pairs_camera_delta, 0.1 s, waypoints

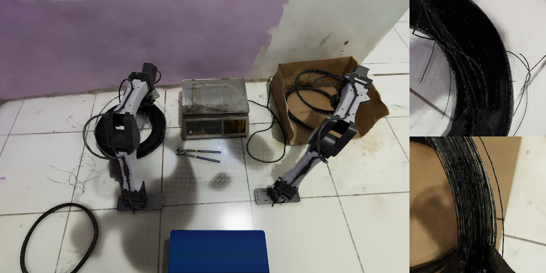R 614 -111 964, 38 35 86, 28 84 -47, 15. L -288 -171 1056, -26 18 95, 78 -54 32, 5. Camera 992, 0 -46 -89

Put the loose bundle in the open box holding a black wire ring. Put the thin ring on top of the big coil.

R: position x=+6 y=+14 z=+13 rotation rx=+1.6 ry=+2.2 rz=-4.3 grip=-15 | L: position x=+5 y=+7 z=+24 rotation rx=-2.4 ry=-2.3 rz=+1.3 grip=-5
